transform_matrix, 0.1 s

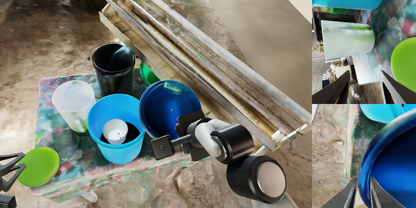R 446 -152 256, 27 16 -95, 85 42 31, 19. L 377 293 141, 77 -45 -45, -45 12 -89, 42. Base. Camera 239 -44 711, 56 -5 -83, 6 -99 11
right matrix: -0.443 0.855 0.270 0.446 0.896 0.415 0.157 -0.152 0.022 0.312 -0.950 0.256; gripper: 0.019
left matrix: -0.452 -0.446 0.772 0.377 -0.886 0.122 -0.448 0.293 0.105 -0.887 -0.450 0.141; gripper: 0.042
base: 0.000 0.000 0.000

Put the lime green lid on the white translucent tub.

right matrix: -0.441 0.865 0.240 0.446 0.897 0.425 0.118 -0.132 0.000 0.268 -0.963 0.262; gripper: 0.003
left matrix: -0.435 -0.390 0.812 0.360 -0.895 0.089 -0.437 0.309 0.098 -0.917 -0.387 0.125; gripper: 0.041
